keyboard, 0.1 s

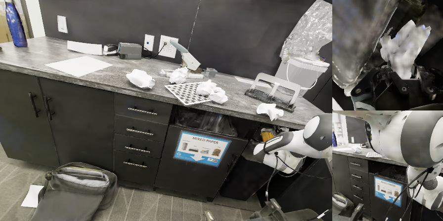R 788 517 768, 44 37 82, -40 -74 54, 48. Camera 358, 9 52 85, 98 -18 0

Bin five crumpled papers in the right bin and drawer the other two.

> d1 w1 z40
